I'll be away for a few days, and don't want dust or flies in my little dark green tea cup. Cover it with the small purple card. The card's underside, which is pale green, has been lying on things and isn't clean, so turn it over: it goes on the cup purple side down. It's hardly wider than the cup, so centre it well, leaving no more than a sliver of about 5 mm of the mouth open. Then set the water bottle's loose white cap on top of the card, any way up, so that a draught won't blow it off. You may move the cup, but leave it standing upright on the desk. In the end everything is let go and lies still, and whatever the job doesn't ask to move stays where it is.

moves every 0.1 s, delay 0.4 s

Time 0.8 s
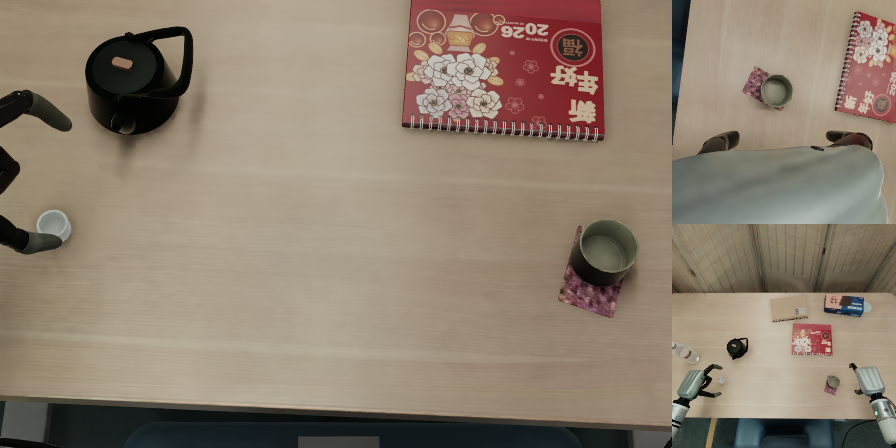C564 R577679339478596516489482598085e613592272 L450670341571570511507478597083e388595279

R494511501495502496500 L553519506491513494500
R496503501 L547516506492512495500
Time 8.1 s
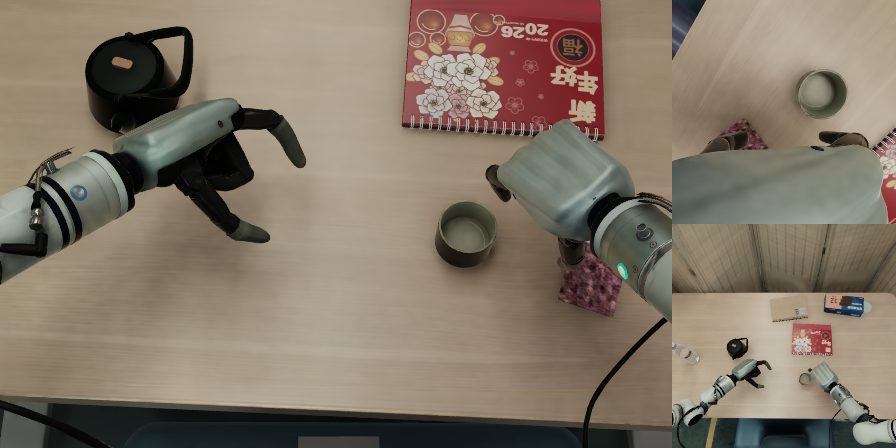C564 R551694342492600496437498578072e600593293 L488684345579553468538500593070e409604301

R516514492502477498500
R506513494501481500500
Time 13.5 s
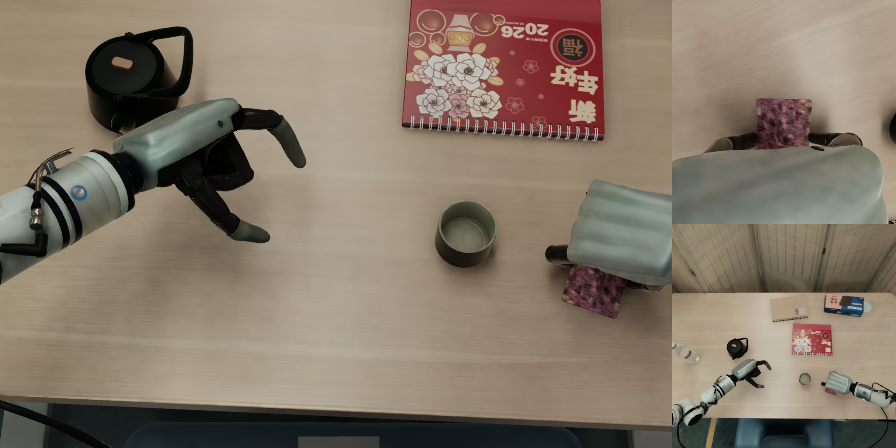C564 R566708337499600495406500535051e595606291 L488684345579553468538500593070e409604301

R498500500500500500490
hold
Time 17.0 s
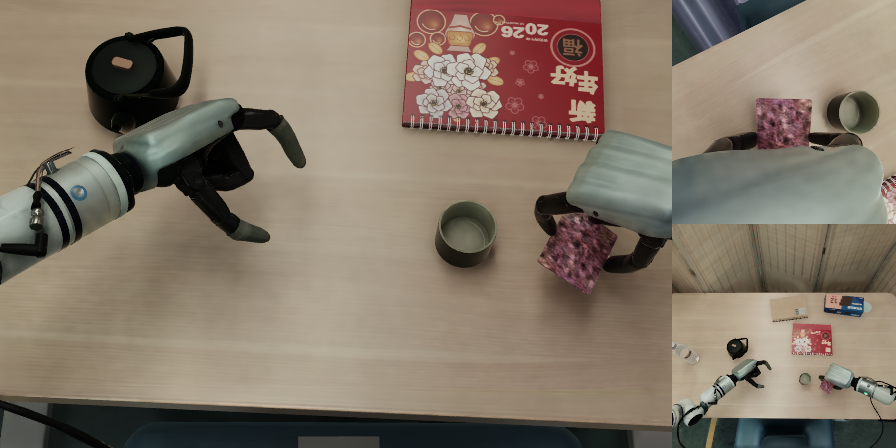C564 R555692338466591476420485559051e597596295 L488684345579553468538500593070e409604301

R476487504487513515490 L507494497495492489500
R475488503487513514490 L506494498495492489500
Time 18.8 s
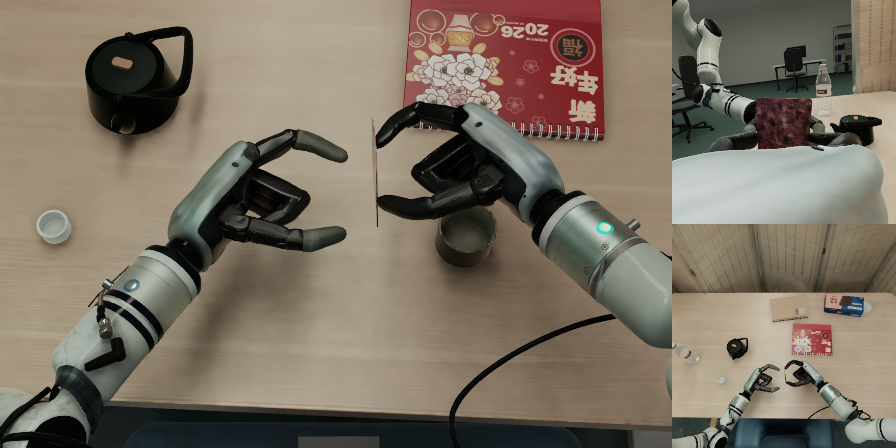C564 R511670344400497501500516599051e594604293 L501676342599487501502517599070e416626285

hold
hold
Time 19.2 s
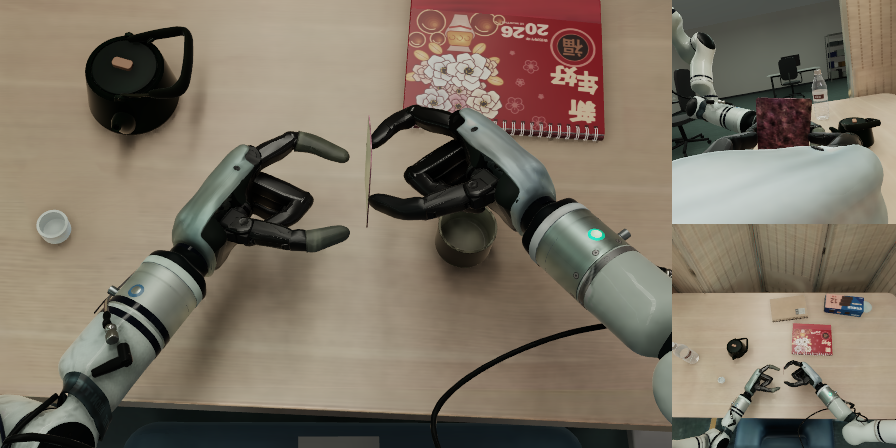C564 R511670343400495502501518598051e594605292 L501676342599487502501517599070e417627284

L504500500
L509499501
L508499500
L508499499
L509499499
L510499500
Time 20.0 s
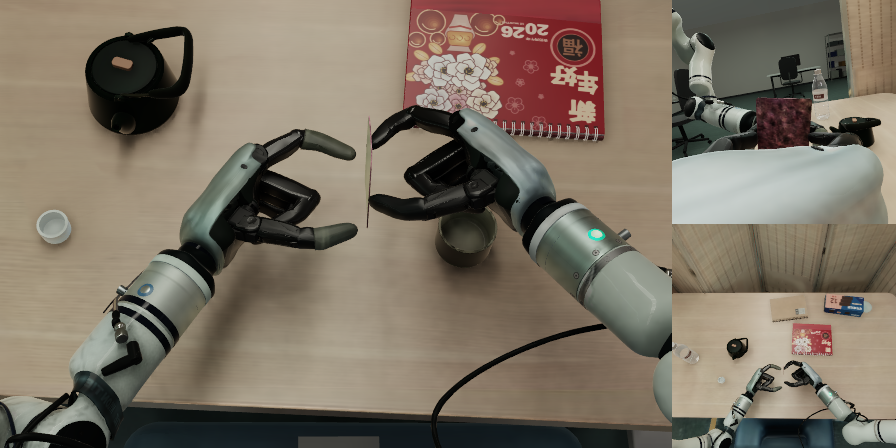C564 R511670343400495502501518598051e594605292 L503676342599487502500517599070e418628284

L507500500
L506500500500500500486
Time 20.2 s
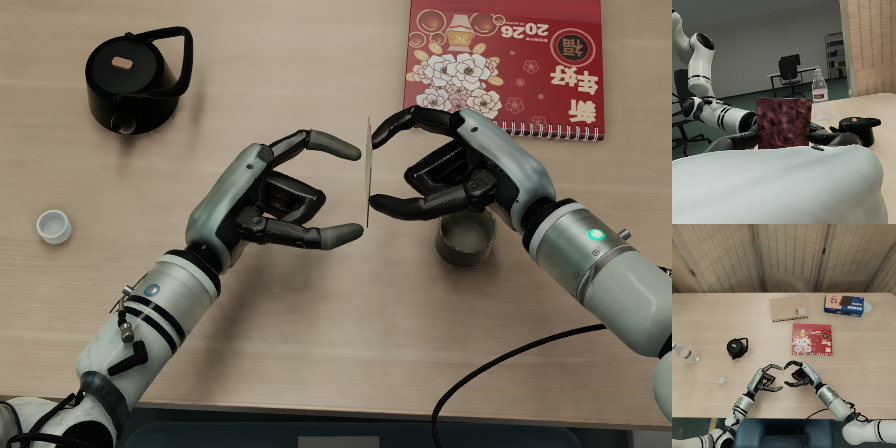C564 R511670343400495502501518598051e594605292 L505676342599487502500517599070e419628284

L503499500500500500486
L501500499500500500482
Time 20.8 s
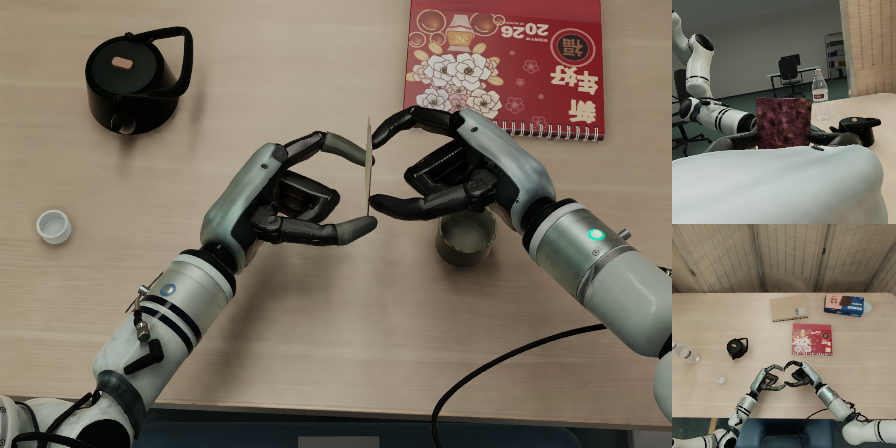C564 R511670343400495502501518598051e594605292 L507676342599487503500517599053e421629284

hold
hold
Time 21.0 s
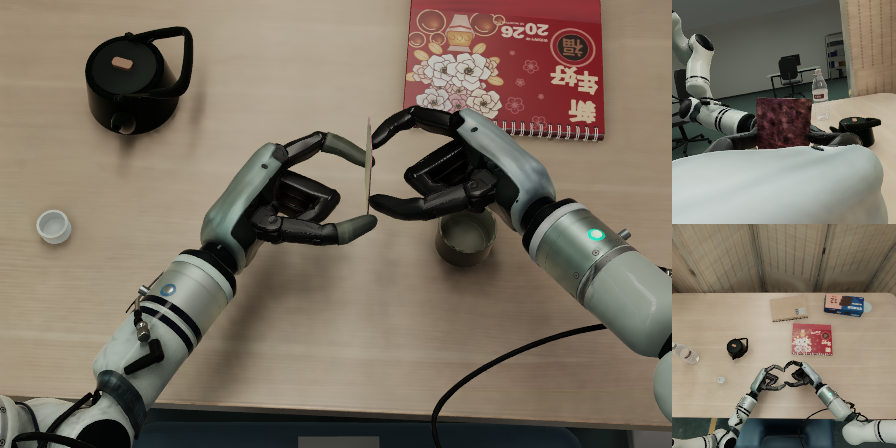C564 R511670343400495502501518598051e594605292 L507676342599487503500517599053e421629285

hold
R500500499500500500524
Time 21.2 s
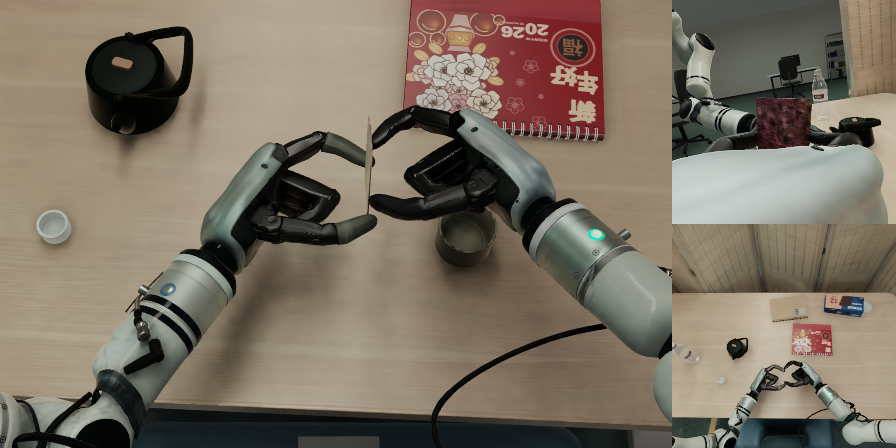C564 R511670343400495502501518598051e594605292 L507676342599487502500517599053e421628286

R500500499500500500524
R504500500500500500512
R508500500500500500505
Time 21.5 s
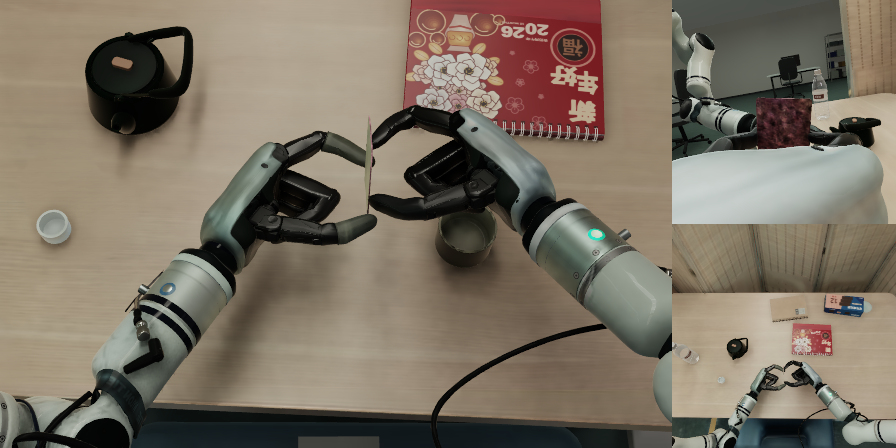C564 R511670343400495502501518598051e594605292 L507676342599487502500517599053e421628286

R517501500503497493500 L500501503504503505490
R523502500506494486500 L501503504508507510490
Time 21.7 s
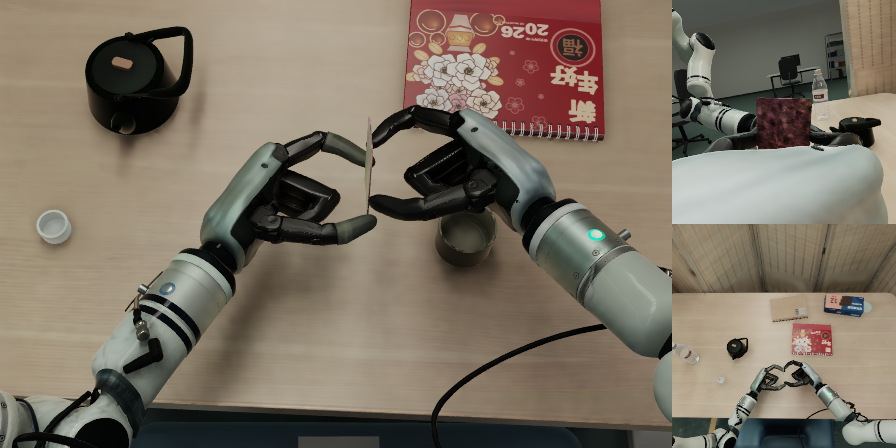C564 R511670343400495502501518598061e594605292 L508676342599487501501517599053e421628286

R529502502507492482505 L504506505511510514490
R531504501507491480505 L508507505512512516490
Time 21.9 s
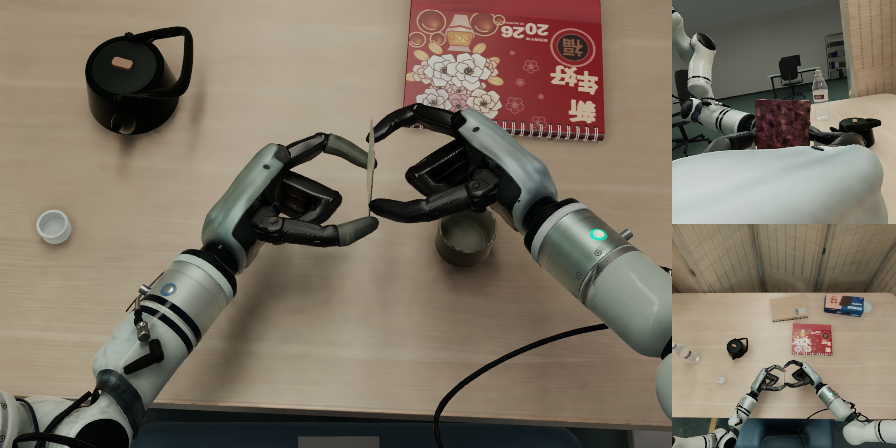C564 R512670343400495502501517598062e595604292 L508676342599487501501517599053e421628286

R534505502508491479505 L511506506512513517490
R533505501508491480500 L511506506512512517490
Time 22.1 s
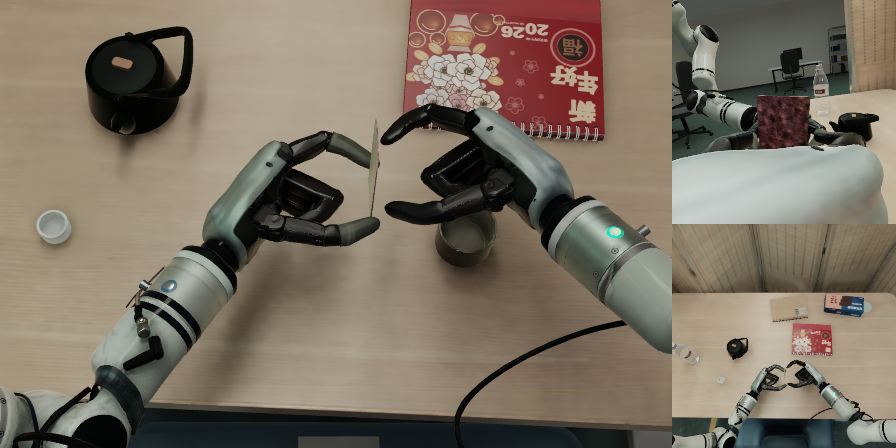C564 R517671343400505498498513599062e597600293 L508677342600493496505512599053e421627288

R533506501508491480505 L511506506513512516490
R533507501508491480500 L511506506513513516490
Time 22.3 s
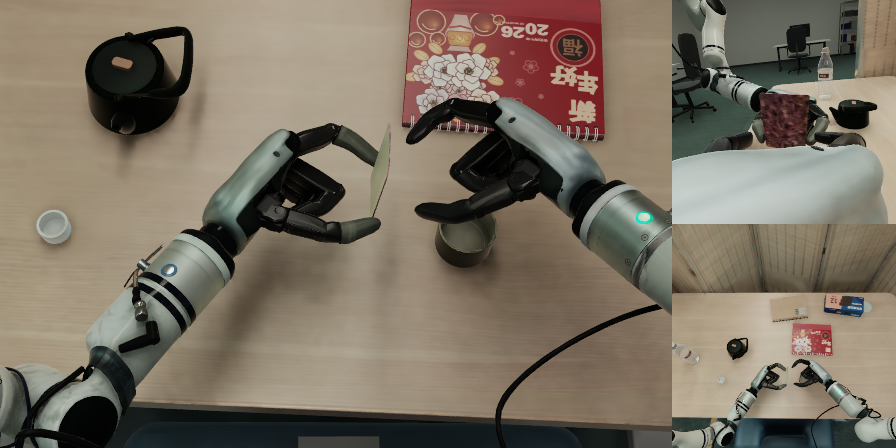C564 R524671344402520492493509599064e599594294 L510678343599505488512504599053e422625292

R533507501508491481500 L510506506512513517490
R532507501507490481500 L511505505512512517490
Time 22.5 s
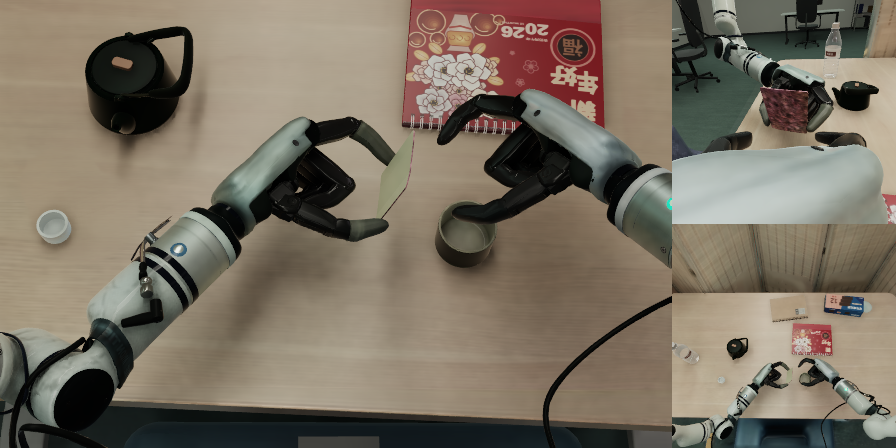C564 R531672344407536487488504599064e600588295 L512680344596519480521497598053e423622295

R533508502508491480505 L511505505512512516490
R533508503508491480505 L512504505512512515490
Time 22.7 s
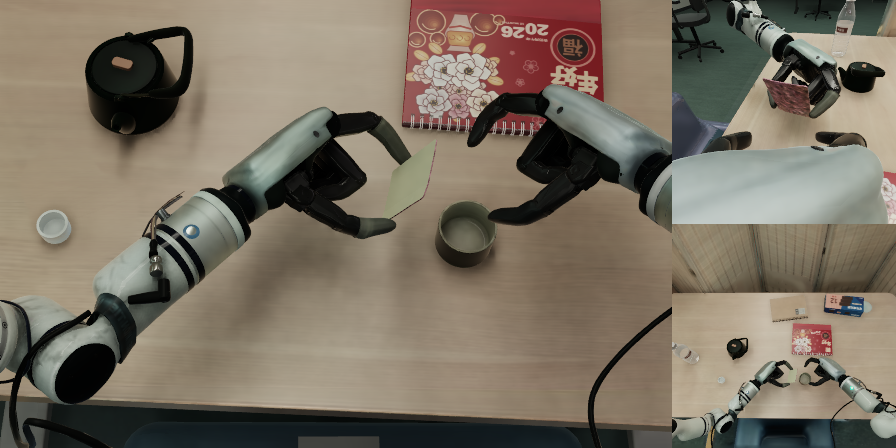C564 R538674344415550484482501598065e601584295 L515681345591531473531491595053e425619299

R532509502507492481505 L511505506513512516490
R532510502508491480500 L511506506512512516490
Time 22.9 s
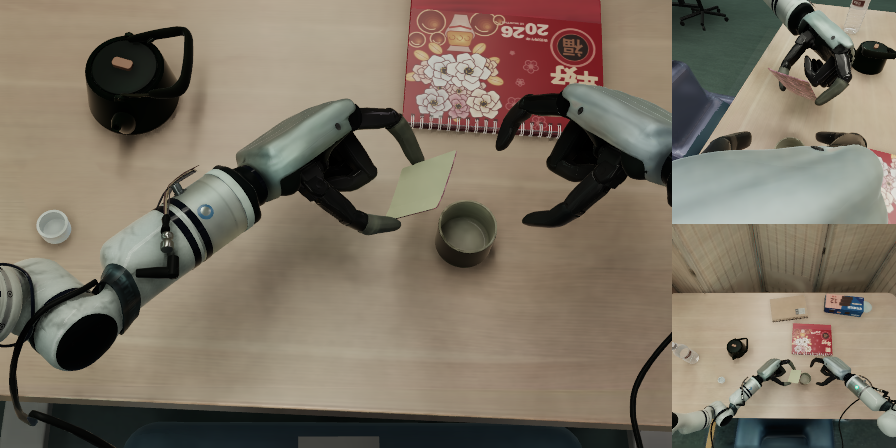C564 R545676344424562481475499597065e601580295 L517683346583546469541487590053e426616303

R528510501507492481500 L512505506511512516490
R525509502507493483500 L512505506512512516490
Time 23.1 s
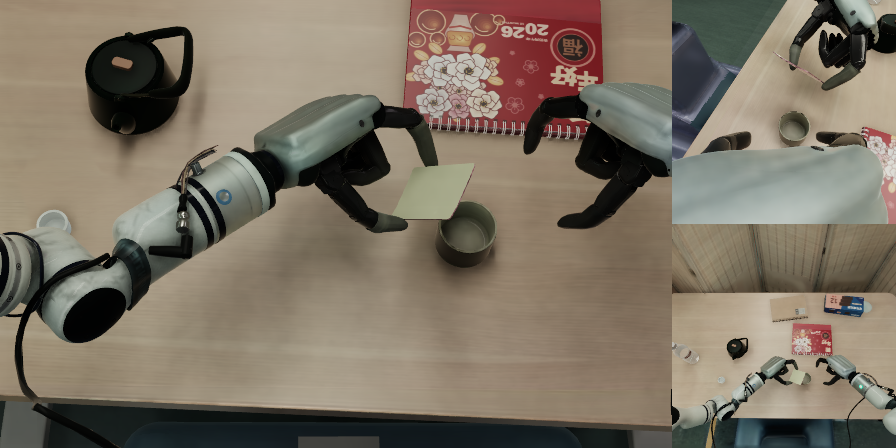C564 R552677344436574480468497595067e601577295 L520684346575557467550484585053e429613306

R516508502506494486500 L512505506512512516490
R510508501505495488500 L512506505512512516490
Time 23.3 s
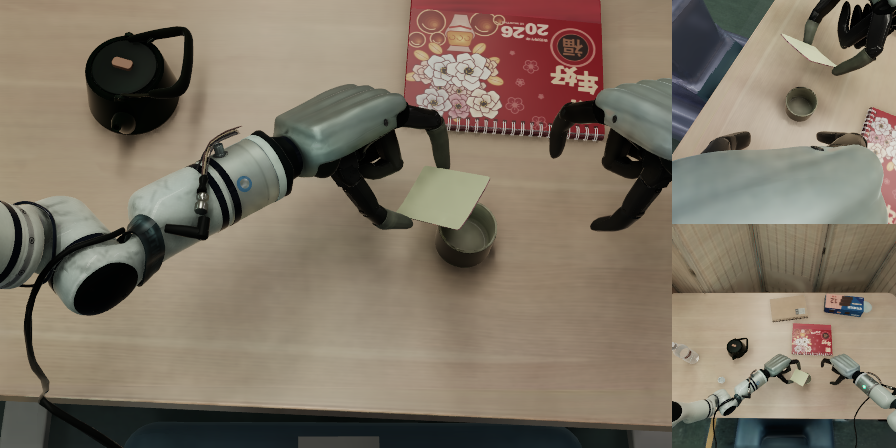C564 R558680344450584481461497592068e601575295 L522685347565568466559483579053e431610309

R501504499502497495500 L511505506512512516490
R499502499 L511506505512512516490
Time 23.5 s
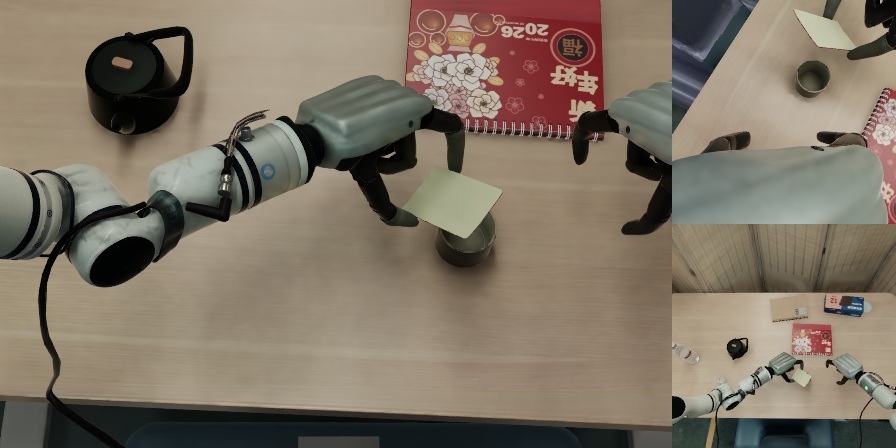C564 R564681345463591483455498589068e601575296 L524687348553579467568484571053e435606311

R499501500 L510506505511511515490
L509506503510510514490
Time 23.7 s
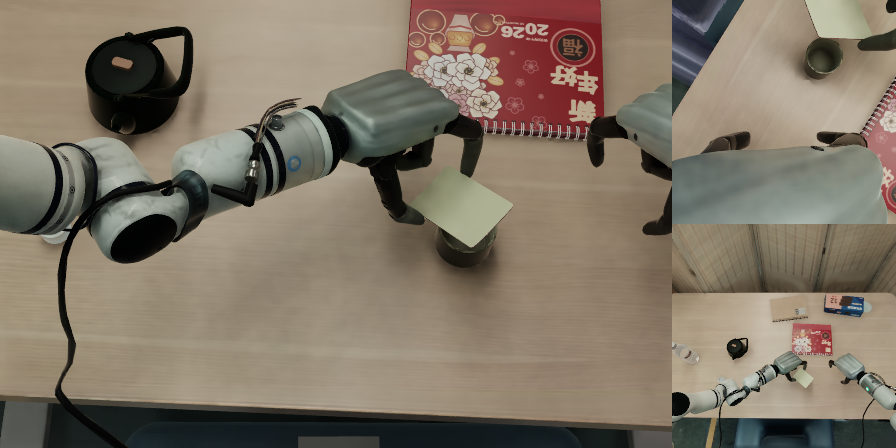C564 R567683345473595486451499587068e601575296 L527688348540587471576486563053e439603313

R498500499 L506506501509509512490
L504505500507508510490
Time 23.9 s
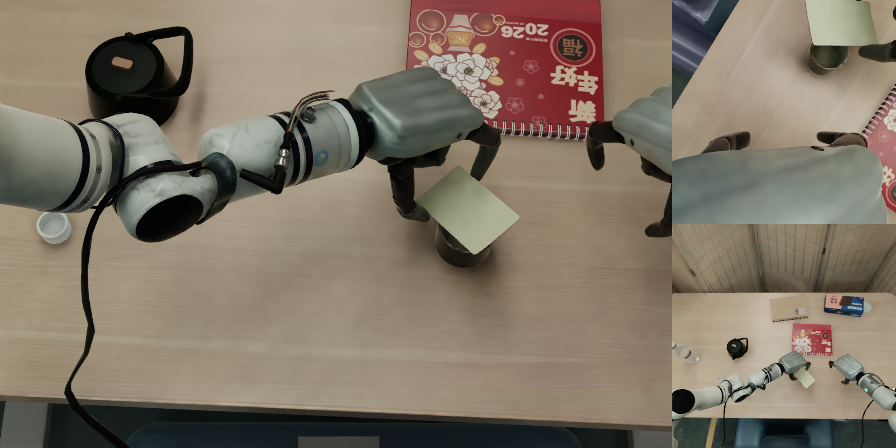C564 R567683345473595485451500587068e600575296 L529690349527593476583490555053e443601315

L501503500503504505490
hold
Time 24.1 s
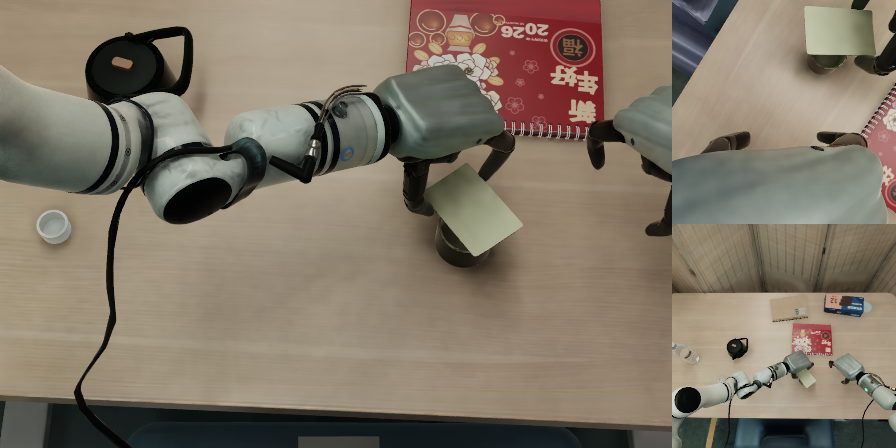C564 R567683345473595485451499587068e600575296 L530691350515597483588495548053e448598315

hold
hold
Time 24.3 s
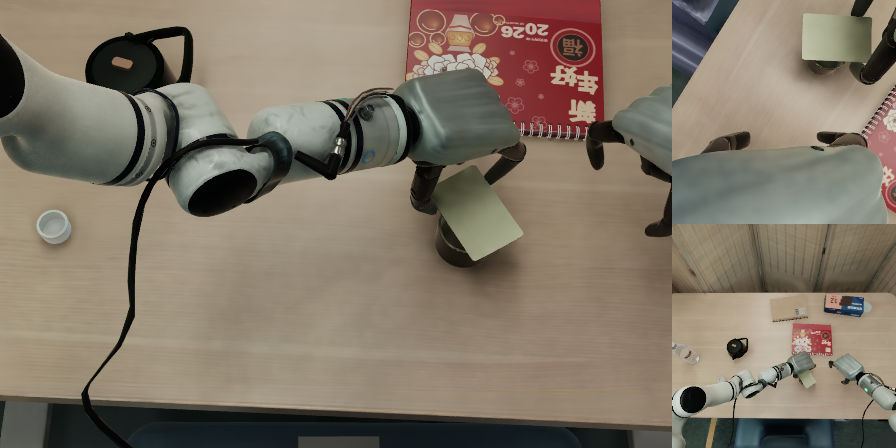C564 R566683345473595485451500587068e600575296 L531692350507599487591499542053e450597316

hold
hold
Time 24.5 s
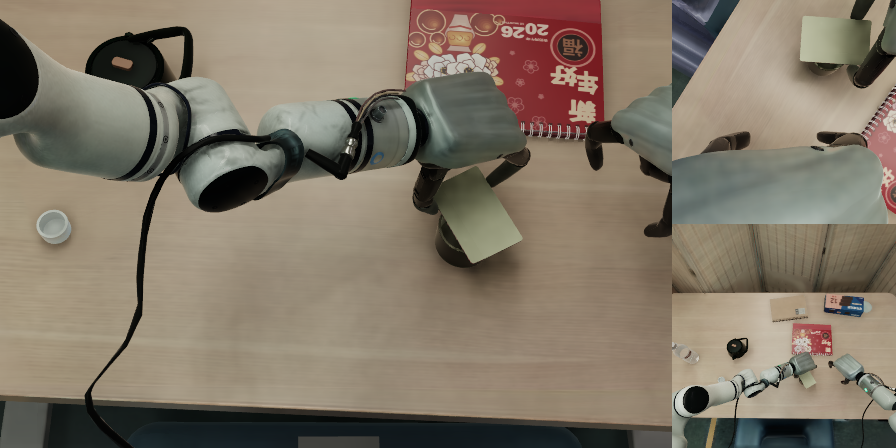C564 R566683345473595485451500587068e600575296 L531692350506599487591500542053e451596316

hold
L499506500
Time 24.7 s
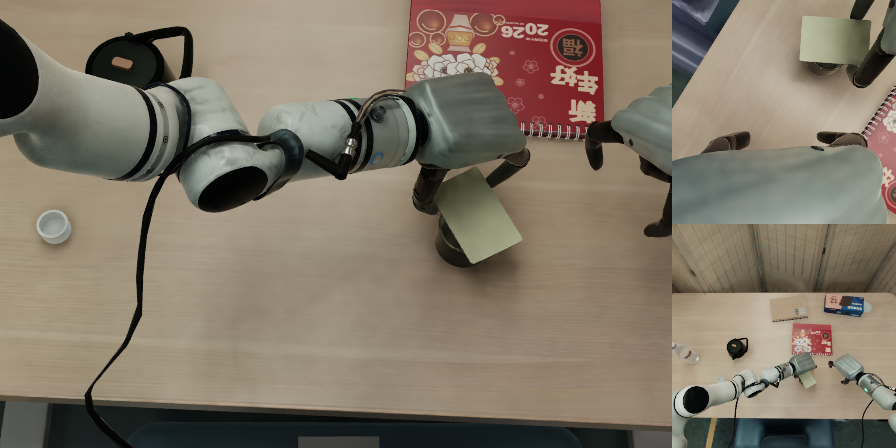C564 R566683345473595485451500587068e600575296 L531692350506599488591500542053e452597316

L499510501
L499513501
L500512501
L499511500
L500508500
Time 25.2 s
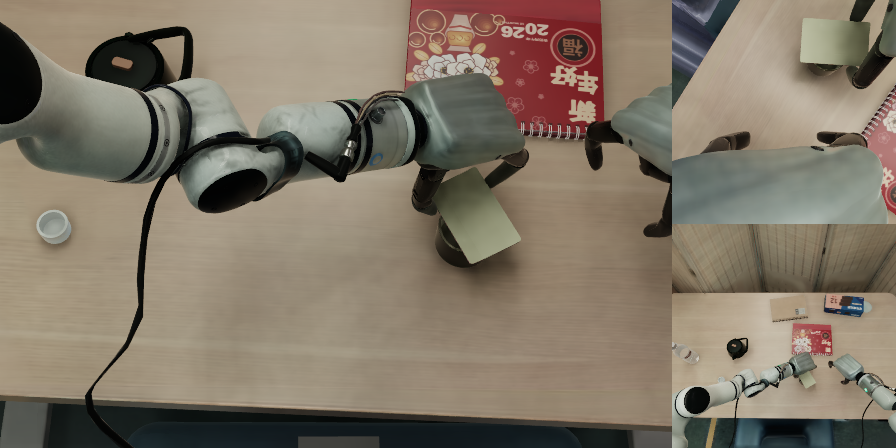C564 R566683345473595485451500587068e600575296 L531694350506599487591500542053e452598315

L500506500
L500504500
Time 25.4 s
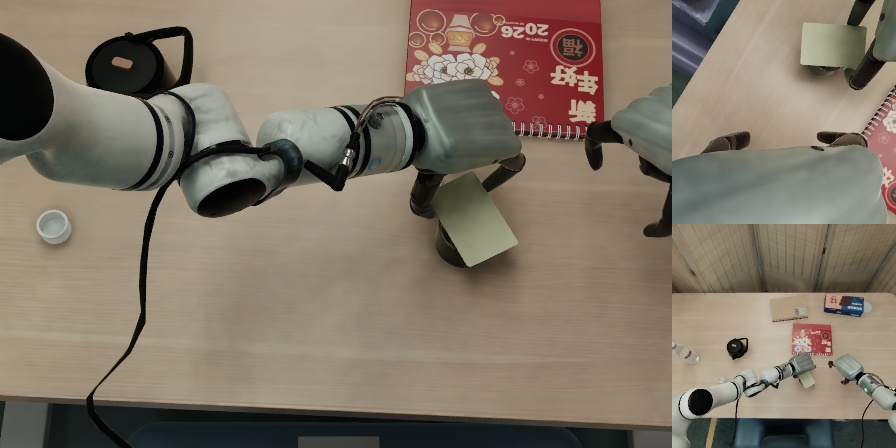C564 R566683345473595485451500587068e600575296 L531697350506599487591500542053e453600314

hold
hold
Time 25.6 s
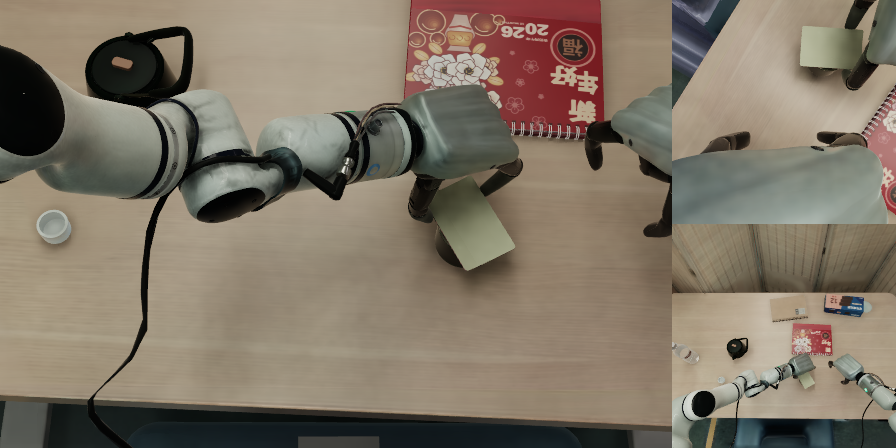C564 R566683345473595485451500587068e600575296 L531699350506599487591500542053e454602313

hold
hold
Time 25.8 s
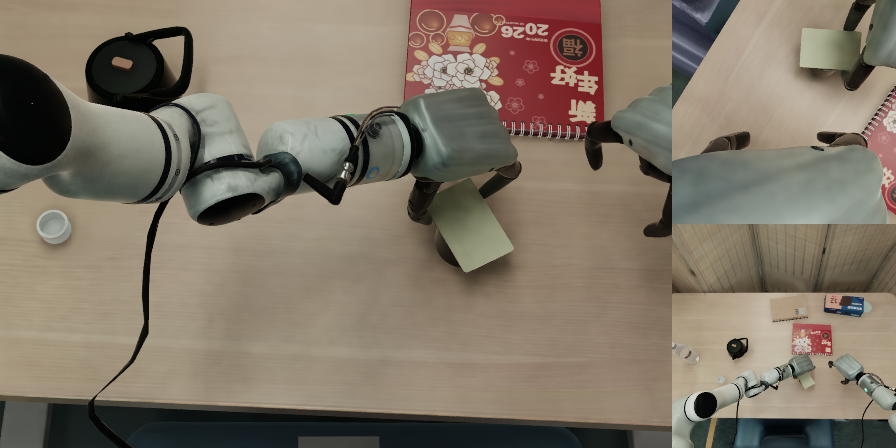C564 R566683345473595485451500587068e600575296 L531699350506599487591500542053e454603313

hold
hold
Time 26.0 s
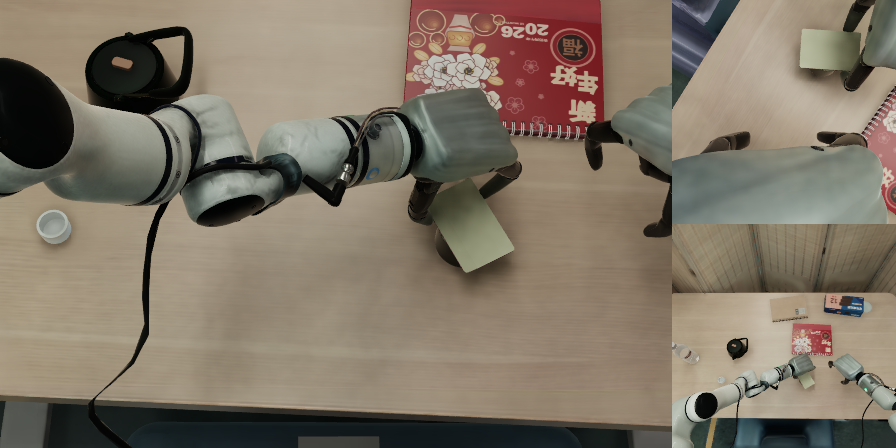C564 R566683345473595485451500587068e600575296 L531699350506599488591500542053e454603313

L500500499500500500529
L500500500500500500529
L500498500500500500516
L501496500501500500506
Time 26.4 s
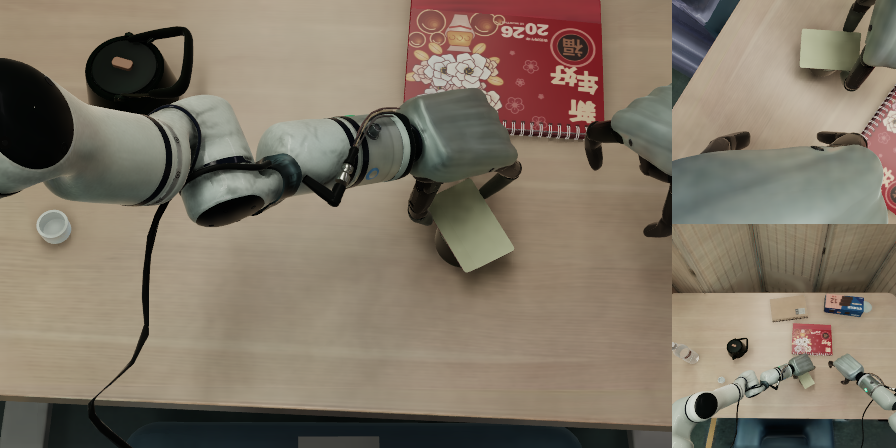C564 R566683345473595485451500587068e600575296 L531699350506599488591499542053e454603313

L501490500
L501484501
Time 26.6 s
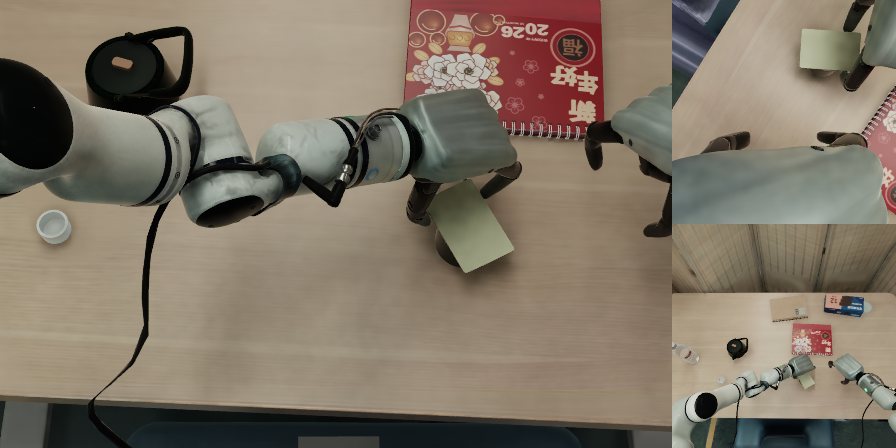C564 R566683345473595485451500587068e600575296 L530700350506599487591500542069e454603313

L493470503500494499500
L490472502500494500500
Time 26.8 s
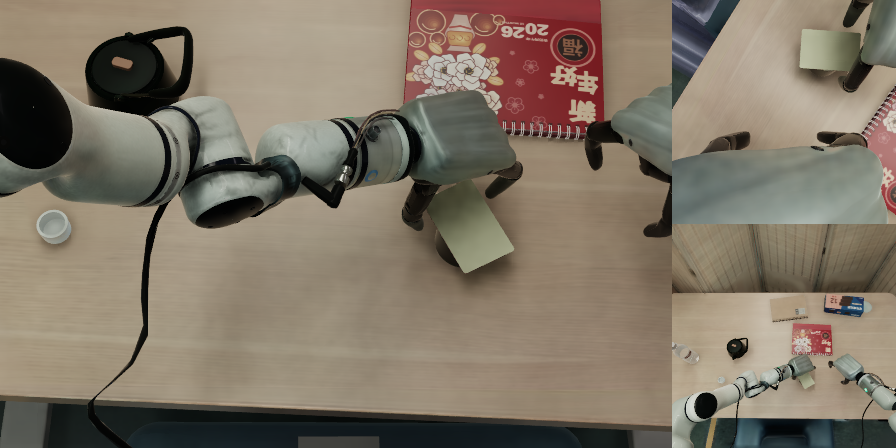C564 R566683345473595485451500587068e600575296 L530699350505599489591500541070e454602313

L484462498497489498500
L466461499500486500500
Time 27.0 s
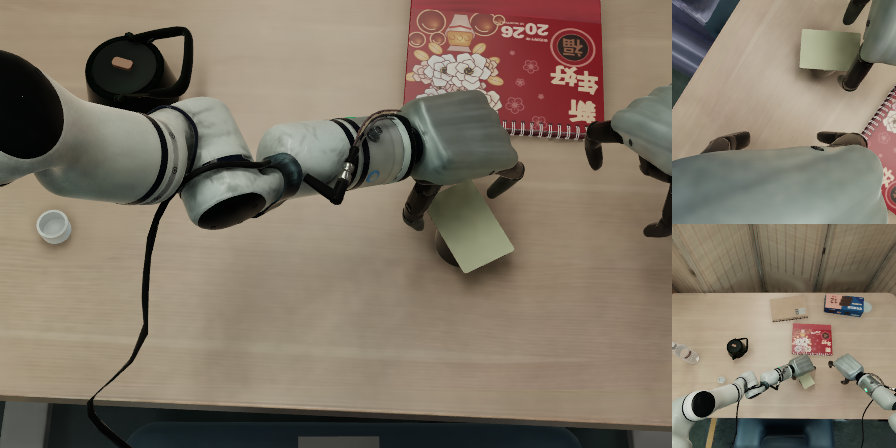C564 R566683345473595485451500587068e600575296 L530697350505599488591500541071e452600314

L452463501500484500500
L443474501501484500496
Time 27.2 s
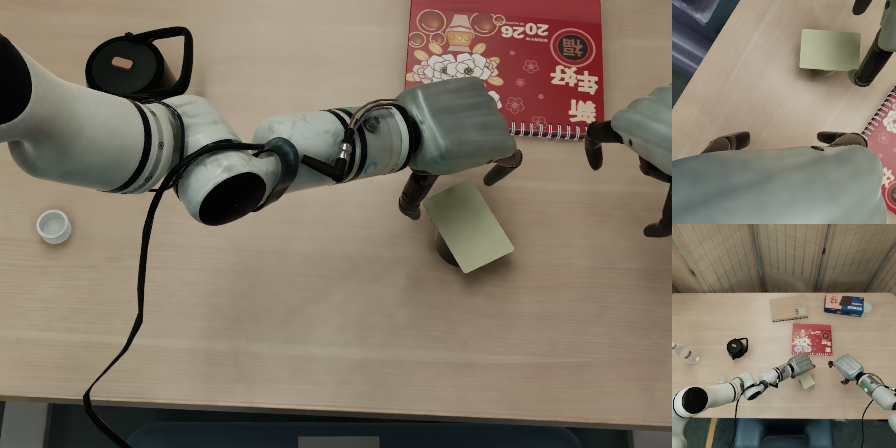C564 R566683345473595485451500587068e600575296 L528691350505599489589500546071e449594316

L440480501501484500500
L437488500500484501500
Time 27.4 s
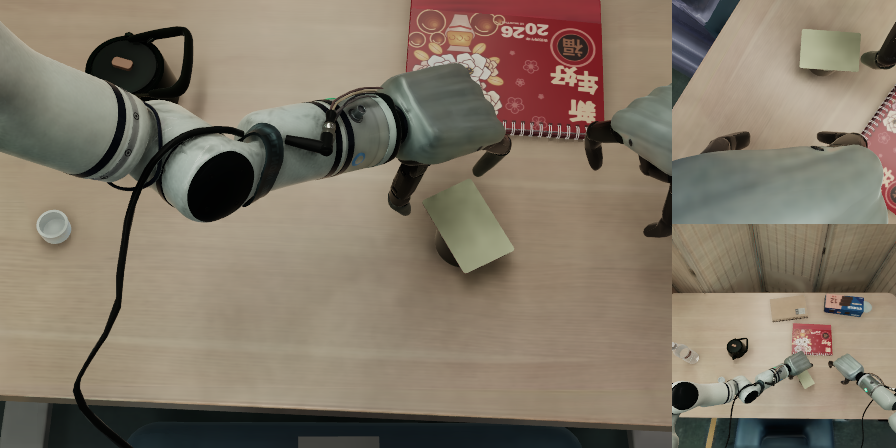C564 R566683345473595485451500587068e600575296 L522684349507599489584500554071e445586318

L437491501501484501500
L436496500501484500500
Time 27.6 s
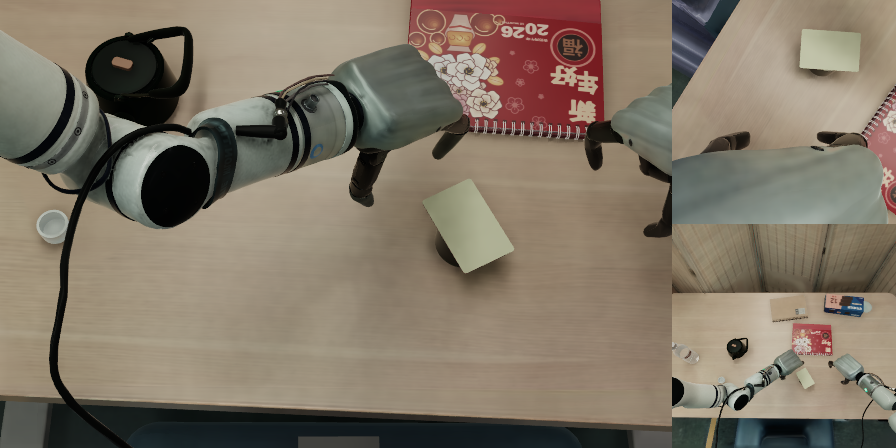C564 R566683345473595485451500587068e600575296 L511678349508599490578500562071e440579319

L436500500501484501500
L436503499501484501495
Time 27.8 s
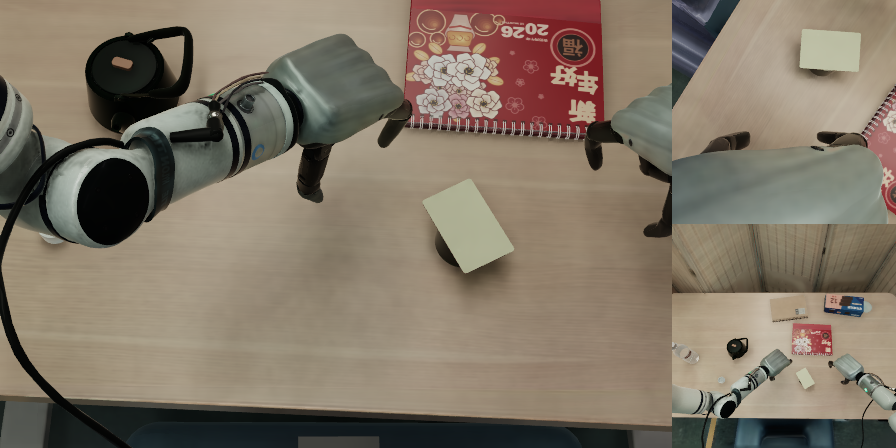C564 R566683345473595485451500587068e600575296 L498676349508599491571501571071e434575318

L437505499501484501495
L437511499501484501500
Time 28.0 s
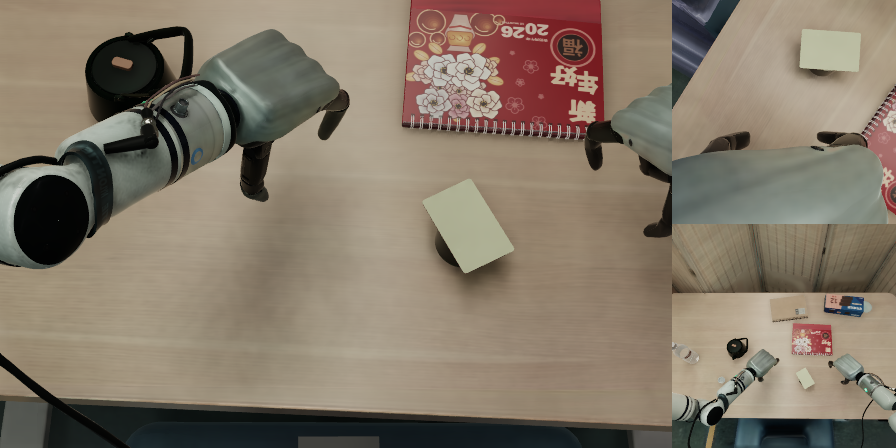C564 R566683345473595485451500587068e600575296 L486675349509599492563500578071e427574317

L438514499501484501500e468513482
L440520499501484501500e471518481
